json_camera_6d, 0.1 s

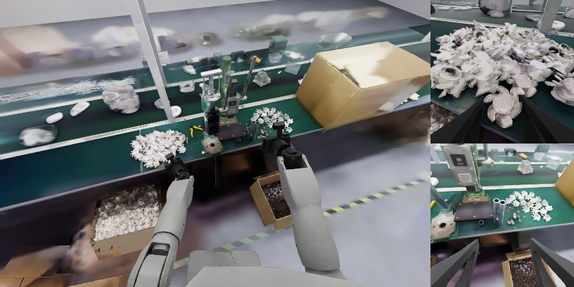R 266 -30 778, -5 -42 90, 99 -13 -1, 72. L -275 104 992, -56 -40 73, 80 -49 34, 50. Base. Camera 895, 0 -57 -83
{"right": {"position": [0.266, -0.030, 0.778], "rotation": [-0.124, -0.896, -0.427, 0.991, -0.134, -0.007], "gripper": 0.072}, "left": {"position": [-0.275, 0.104, 0.992], "rotation": [-0.219, -0.771, -0.598, 0.800, -0.493, 0.342], "gripper": 0.050}, "base": [0.000, 0.000, 0.000]}

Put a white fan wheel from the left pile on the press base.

{"right": {"position": [0.266, -0.030, 0.778], "rotation": [-0.125, -0.896, -0.427, 0.991, -0.135, -0.007], "gripper": 0.073}, "left": {"position": [-0.274, 0.104, 0.991], "rotation": [-0.219, -0.771, -0.599, 0.800, -0.493, 0.342], "gripper": 0.044}, "base": [0.000, 0.000, 0.001]}
